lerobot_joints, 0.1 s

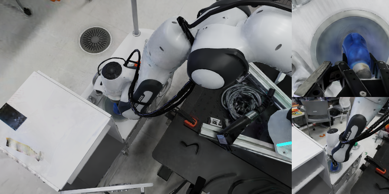R joints 12 80 4 -82 -13 162 -37, 587 187 26, 1 3 -100, -88 47 0, 39. Camera 283 408 1081, 20 -29 -94, -82 -57 0
{"j1.pos": 11.7, "j2.pos": 79.7, "j3.pos": 4.4, "j4.pos": -82.1, "j5.pos": -12.8, "j6.pos": 162.5, "j7.pos": -37.4, "grip.pos": 44}

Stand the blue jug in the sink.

{"j1.pos": 12.8, "j2.pos": 81.8, "j3.pos": 3.3, "j4.pos": -78.7, "j5.pos": -12.6, "j6.pos": 160.8, "j7.pos": -36.3, "grip.pos": 0}
